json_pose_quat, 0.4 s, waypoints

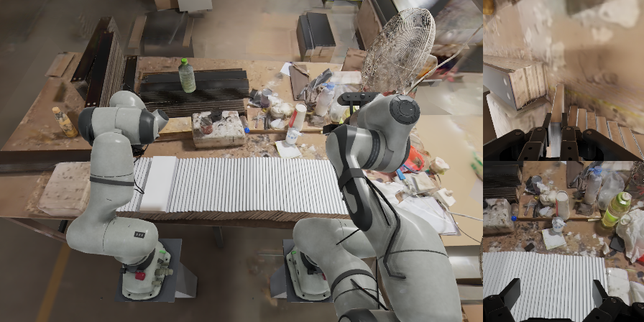R 351 -388 538, 49 0 -87, 1 -100 0, 88. L 522 566 91, -23 70 -67, -7 -70 -71, 15. Camera -191 -33 1255, 51 -1 -86, 0 -100 2
{"right": {"position": [0.351, -0.388, 0.538], "rotation": [0.001, 0.968, 0.006, 0.252], "gripper": 0.088}, "left": {"position": [0.522, 0.566, 0.091], "rotation": [0.385, -0.915, -0.015, 0.121], "gripper": 0.015}}

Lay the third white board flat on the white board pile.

{"left": {"position": [0.577, 0.562, 0.092], "rotation": [0.360, -0.925, -0.015, 0.119], "gripper": 0.000}}
